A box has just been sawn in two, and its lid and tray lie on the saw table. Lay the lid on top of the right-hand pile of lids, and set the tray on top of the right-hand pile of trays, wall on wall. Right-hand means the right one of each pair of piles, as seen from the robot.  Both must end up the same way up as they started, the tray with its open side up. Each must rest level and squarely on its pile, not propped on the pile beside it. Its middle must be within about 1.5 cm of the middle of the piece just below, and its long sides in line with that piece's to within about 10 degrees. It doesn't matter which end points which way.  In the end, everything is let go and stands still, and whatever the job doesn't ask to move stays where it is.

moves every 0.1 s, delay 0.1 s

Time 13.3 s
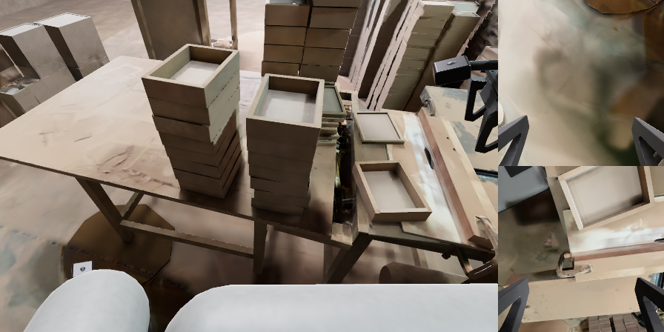C546 R600568335501600501538499593089e614503249 L398673289450585514583542537089e465608219

B519501506
B519501506
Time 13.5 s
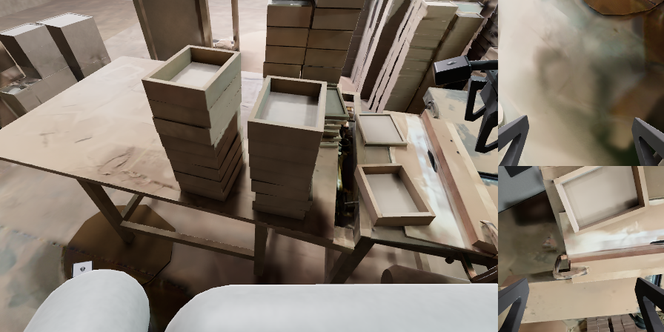C546 R600568335501600501538499593089e614503249 L398673289450585514583542537089e465608219

B519501505
B520501506
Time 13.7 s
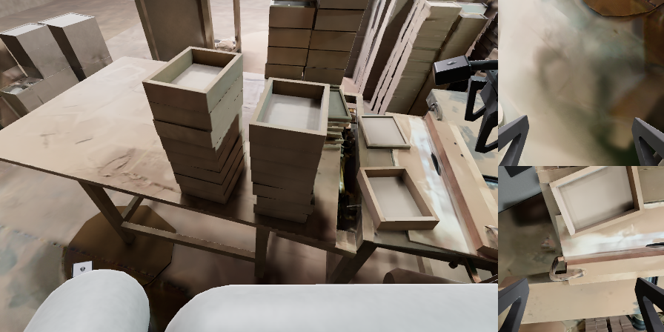C546 R600568335501600501538499593089e614503249 L398673289450585514583542537089e465608219

B520501506
B520501506
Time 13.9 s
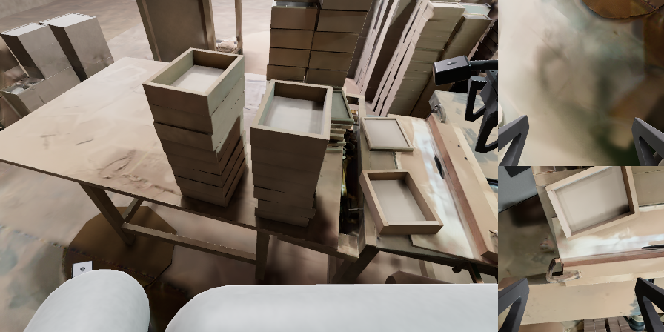C546 R600568335501600501538499593089e614503249 L398673289450585514583542537089e465608219

B519500506
B519500506
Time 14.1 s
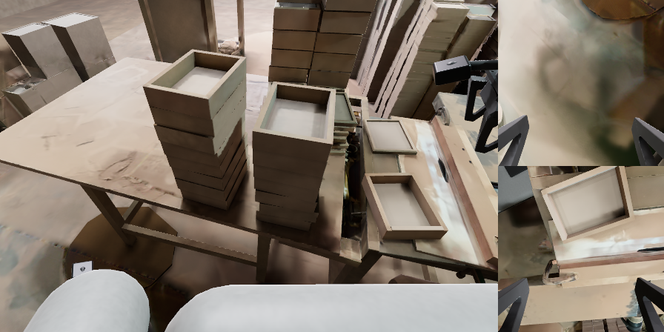C546 R600568335501600501538499593089e614503249 L398673289450585514583542537089e465608219

B519500506
B519501506
